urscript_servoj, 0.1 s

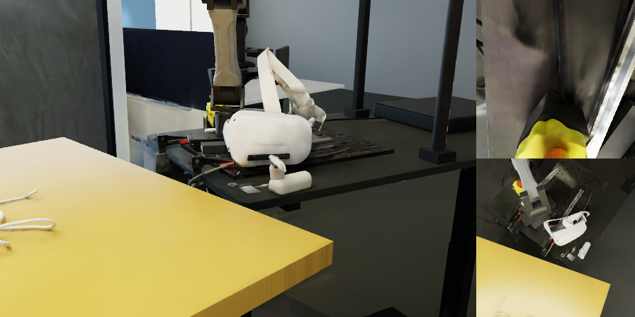R joints 165 68 48 -70 0 49, -148 5 116, 0 0 -100, 90 44 0, 74. Camera 1223 -171 347, -95 15 -29, 16 99 0
servoj([2.8796, 1.1925, 0.8411, -1.2209, 0.0006, 0.8588])
rq_move(0)

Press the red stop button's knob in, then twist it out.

servoj([2.8814, 1.1928, 0.8408, -1.2194, 0.0035, 0.8599])
